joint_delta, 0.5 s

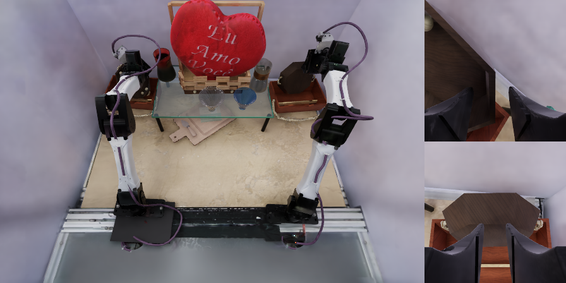R joints -14 137 132 -23 -19 -10, 650 -412 199, 88 12 -45, 14 -99 0, 28. L joints 6 134 110 -4 -14 -40, 650 393 131, 82 33 -46, 54 -70 47, 47. Camera -144 12 857, 48 1 -88, 4 -100 1

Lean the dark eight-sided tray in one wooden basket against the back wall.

R511544547515505512499 L500500500500500500499
